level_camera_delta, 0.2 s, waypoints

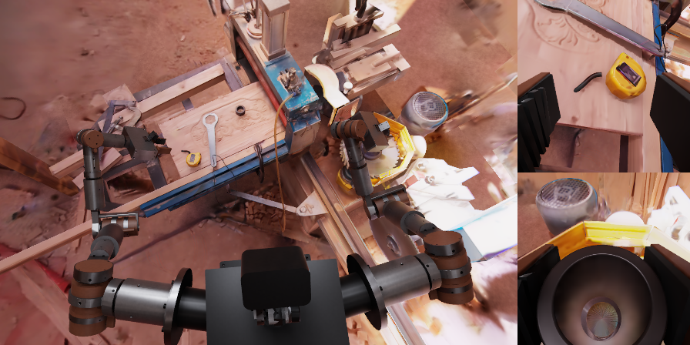R 469 1139 558, 78 57 25, 31 -1 -95, 43. L -380 1169 520, 71 68 19, 51 -31 -80, 51. Camera 1291, -1 94 33, 100 1 0

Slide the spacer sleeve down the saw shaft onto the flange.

R500508499500500500489 L500500500500500500499
